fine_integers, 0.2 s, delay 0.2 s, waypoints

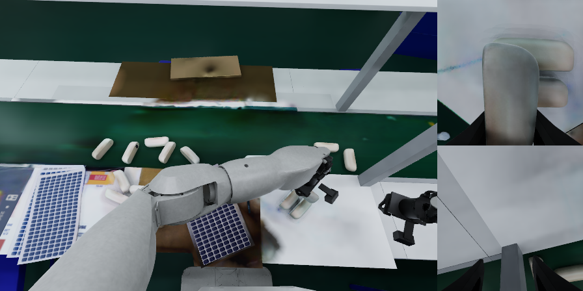R 343 -521 144, 23 -9 -97, 38 92 1, 45. L 428 -262 88, -10 -8 -99, -70 72 1, 38. Base. Head 0 60. Camera 163 60 874, 50 -1 -86, 0 -100 1
34318,-52110,14373,5661,28392,-614,4521,42805,-26238,8756,11389,-27963,597,3810,0,0,0,0,10545

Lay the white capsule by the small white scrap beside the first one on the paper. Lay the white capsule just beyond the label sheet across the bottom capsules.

34298,-52127,14379,5649,28418,-568,4467,42651,-26875,7073,11414,-27954,548,2726,0,0,3,0,10547
